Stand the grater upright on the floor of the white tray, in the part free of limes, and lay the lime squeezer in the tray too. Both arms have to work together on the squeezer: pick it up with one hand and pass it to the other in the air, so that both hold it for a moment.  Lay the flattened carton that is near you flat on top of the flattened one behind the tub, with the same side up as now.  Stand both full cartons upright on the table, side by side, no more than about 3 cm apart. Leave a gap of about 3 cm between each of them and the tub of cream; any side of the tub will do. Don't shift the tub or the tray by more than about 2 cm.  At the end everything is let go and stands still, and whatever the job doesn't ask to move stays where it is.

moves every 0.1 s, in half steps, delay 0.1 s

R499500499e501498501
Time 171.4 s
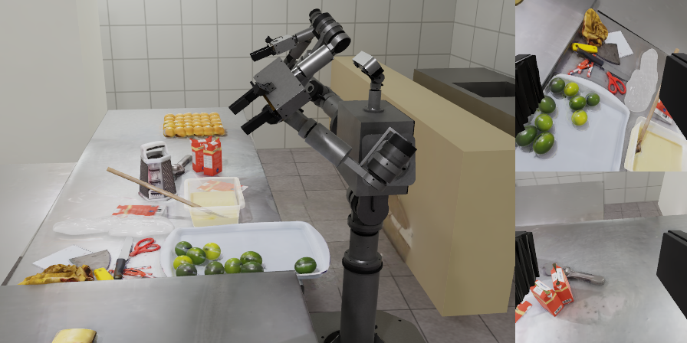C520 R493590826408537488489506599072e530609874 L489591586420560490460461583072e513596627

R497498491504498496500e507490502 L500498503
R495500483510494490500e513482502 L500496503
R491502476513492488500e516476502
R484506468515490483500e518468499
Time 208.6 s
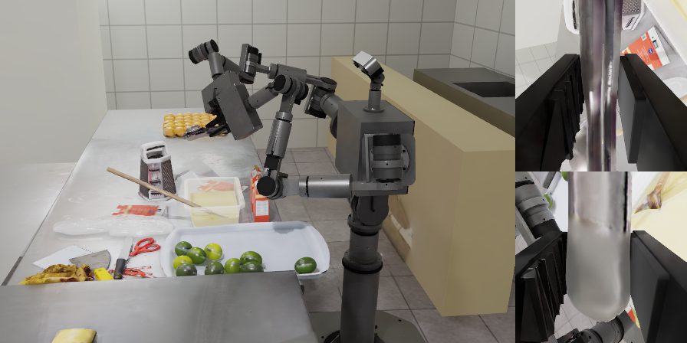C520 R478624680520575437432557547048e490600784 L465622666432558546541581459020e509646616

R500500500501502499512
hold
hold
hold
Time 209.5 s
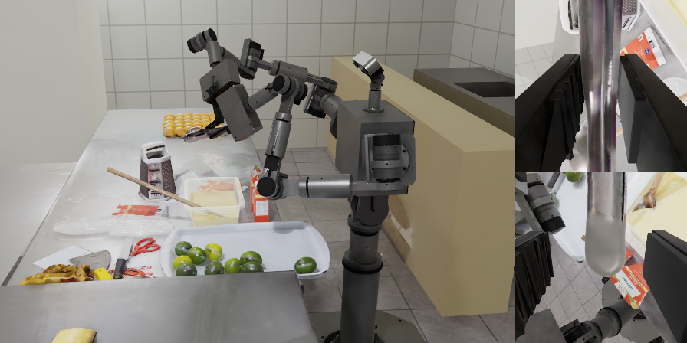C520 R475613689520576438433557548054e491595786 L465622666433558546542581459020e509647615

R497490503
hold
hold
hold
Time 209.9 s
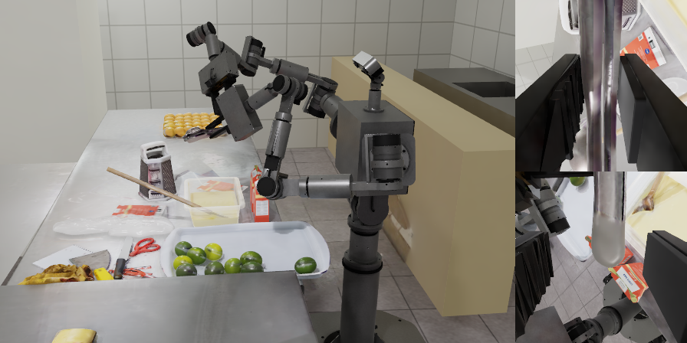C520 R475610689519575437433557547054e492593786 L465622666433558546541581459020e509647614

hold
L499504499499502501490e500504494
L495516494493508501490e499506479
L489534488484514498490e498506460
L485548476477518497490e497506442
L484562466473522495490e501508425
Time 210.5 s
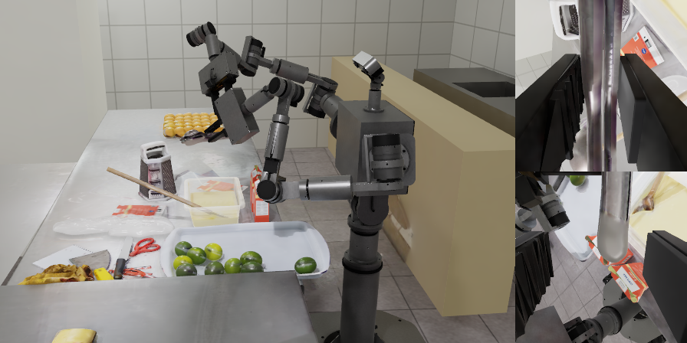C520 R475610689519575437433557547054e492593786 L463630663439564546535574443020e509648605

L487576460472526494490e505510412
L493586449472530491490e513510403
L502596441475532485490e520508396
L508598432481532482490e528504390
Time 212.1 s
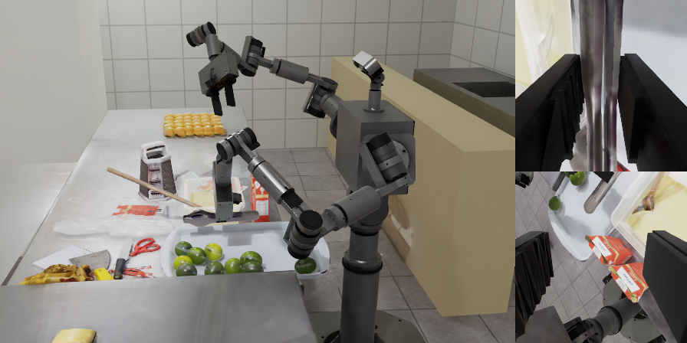C520 R475610689519575437433557547054e492593786 L474674626491584554513555417020e531644548

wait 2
L500512500
L500524500
L501528499
L501528499
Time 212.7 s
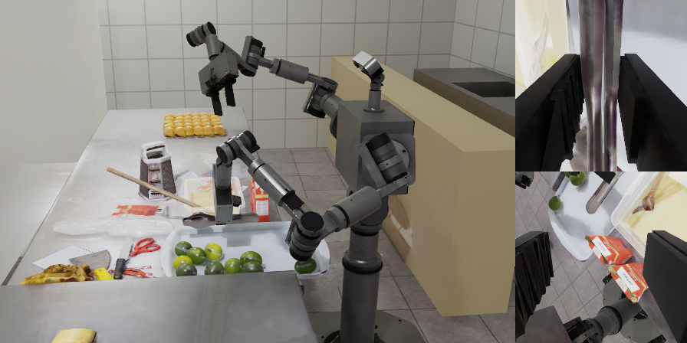C520 R475610689519575437433557547054e492593786 L474678625491584554513555417020e532645548

L503530500
L503530500
L501518499
L500514500
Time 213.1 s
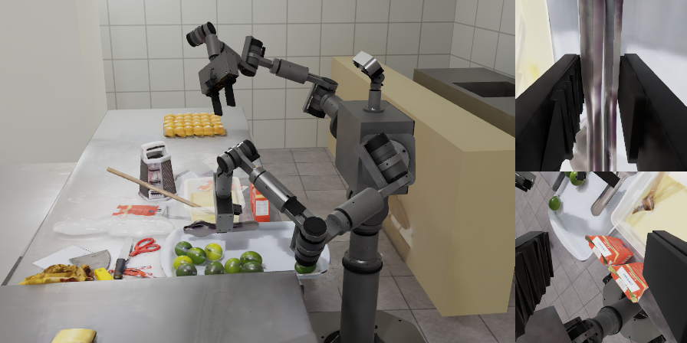C520 R475610689519575437433557547054e492593786 L474683625491584554513555417020e534648547

L500518500
L500516500
L500512500
L500506500
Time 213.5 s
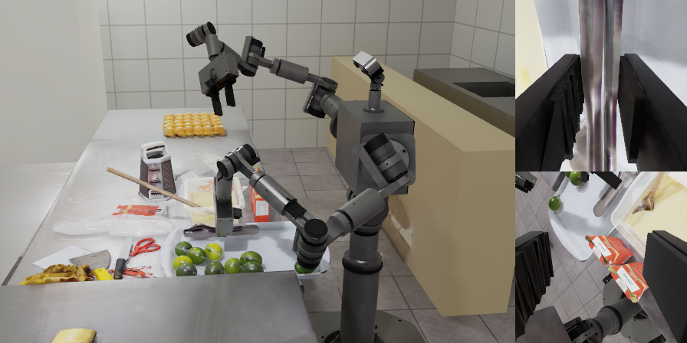C520 R475610689519575437433557547054e492593786 L474685625491584554512555417020e535649547

L500502500
L500502500501500499531
L500502500501500499531
L500500500500500500515
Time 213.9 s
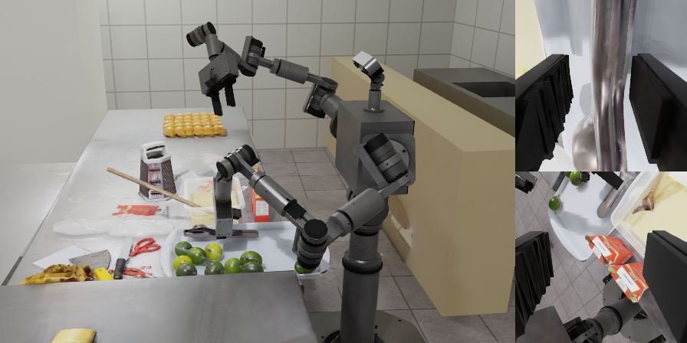C520 R475610689519575437433557547054e492593786 L474686625491583554512555418051e535649547

hold
hold
hold
L505468465500498500500
L510438430
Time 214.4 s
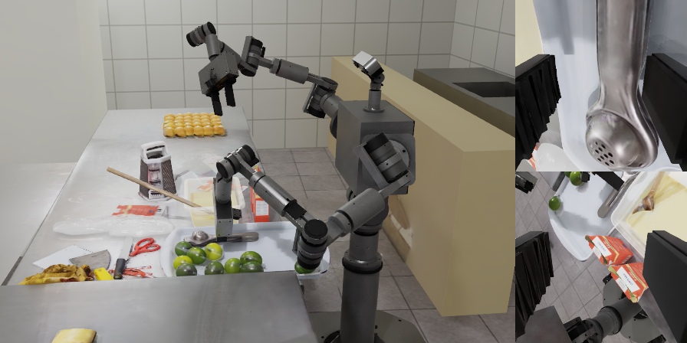C520 R475610689519575437433557547054e492593786 L475682621492583555513555418051e536646545

L505422424500490500500
L502416429500484500500
L502414429501484501500
L503414431501482501500
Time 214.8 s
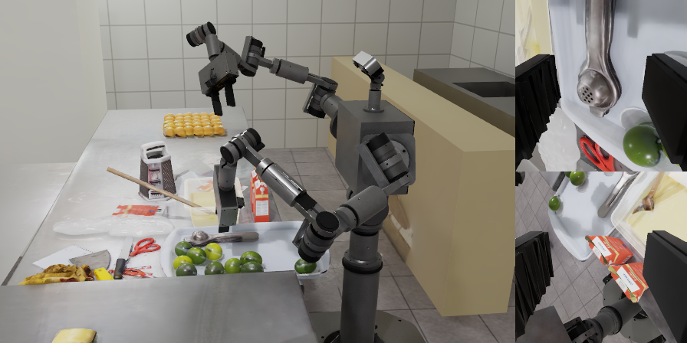C520 R475610689519575437433557547054e492593786 L476664605486583553522555420051e540638539

L503414431499482501500
L500414431499484501500
L500412431501484501500
L502412432501484501500
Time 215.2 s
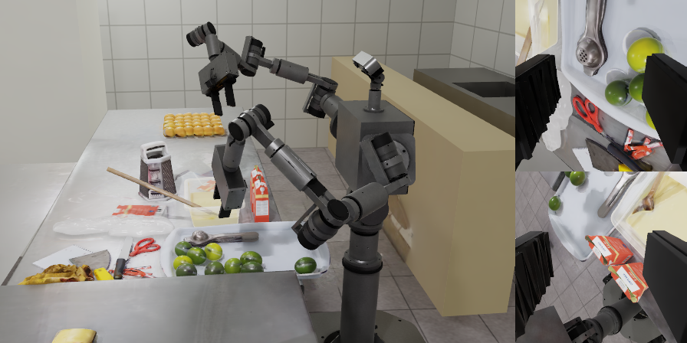C520 R475610689519575437433557547054e492593786 L477646589480584551532555423051e543630536

L501450463500490503500
L497484494
hold
hold
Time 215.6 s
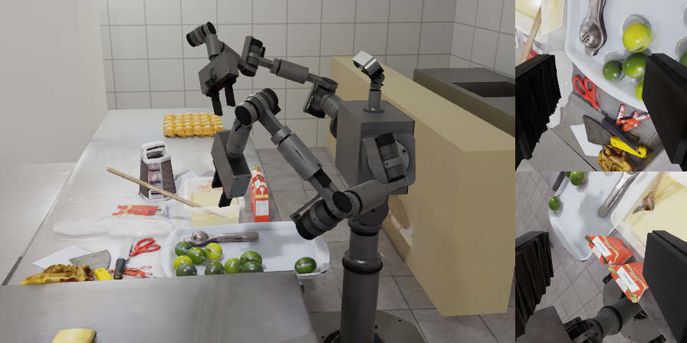C520 R475610689519575437433557547054e491593787 L477641586477583550533555424051e544626535

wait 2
R490508504503504503500e498502507
R457530513508516512500e494504520
R417554526512530522500e490508539
R384570543515540533500e486512555
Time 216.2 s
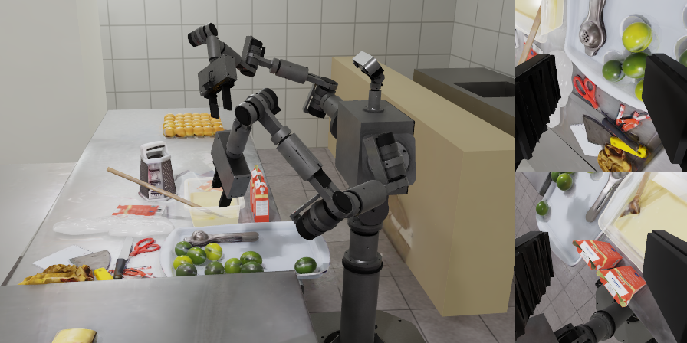C520 R466617692505579439434549558054e491594791 L477641586477583550533555424051e544626535

R362576561516546540500e488514566
R356572578514544547500e489514573
R366562585510538551500e494514580
R386550583507530551500e498514579
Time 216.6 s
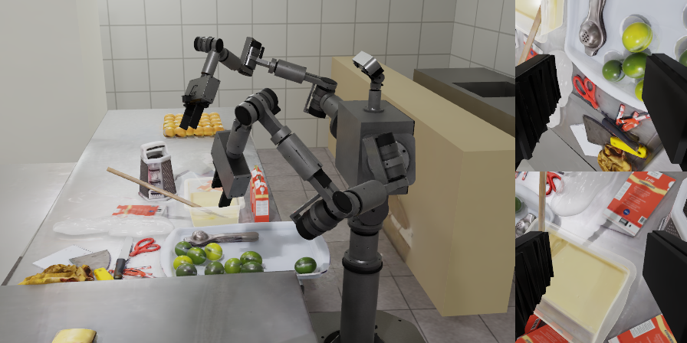C520 R435631707458577453446521581054e489597805 L477641586477583550533555424051e544626535

R412542578506520547500e504514574
R443534562502508540500e507512568
R466528546501502533500e508510558
R485522531499498523500e507506543
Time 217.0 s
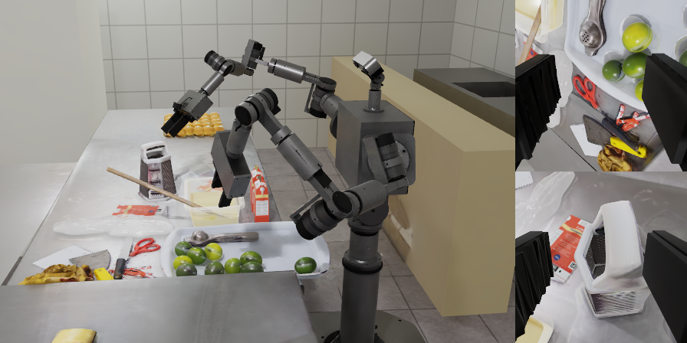C520 R421639720432560458450503586054e489599819 L477641586477583550533555424051e544626535

R497512517501498513500e505502526
R500504508e501502507
hold
hold
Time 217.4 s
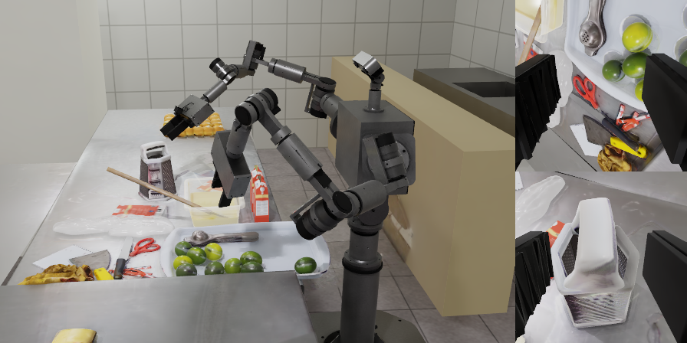C520 R421641722429557458449499586054e490600823 L477641586477583550533555424051e544626535

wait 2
R492508494499498499500
R483514488
R481516488500496500500
R482514487
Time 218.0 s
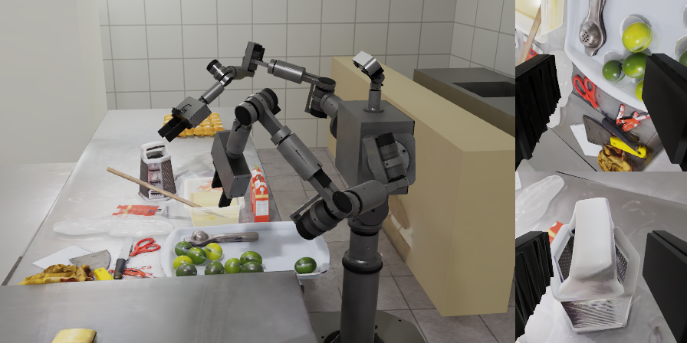C520 R417643721430556457447499585054e489602822 L477641586477583550533555424051e544626535

R481516488500498500500
R490510493
R490510493500498500500
R483512488500496500500
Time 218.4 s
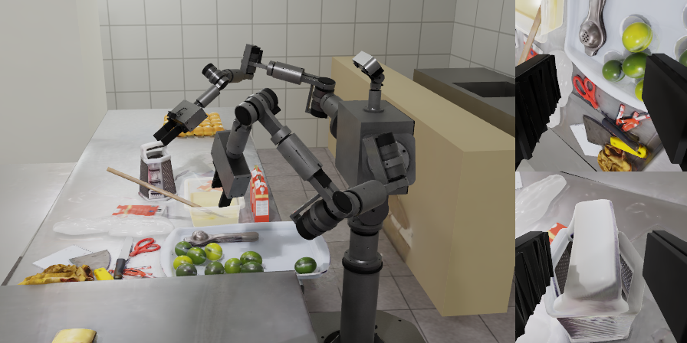C520 R415645719430556455446499584054e488604820 L477641586477583550533555424051e544626535

R481516488
R481516488500496500500
R482516487
R489510494
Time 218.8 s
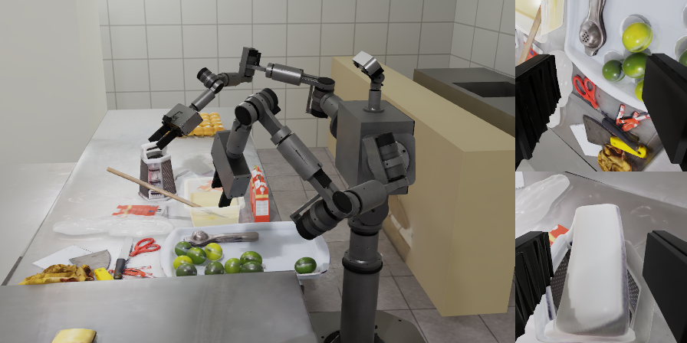C520 R410648716431556454444499583054e487606818 L477641586477583550533555424051e544626535

R495506494
R492506494
R494506497500500500460
R499502499500498500460
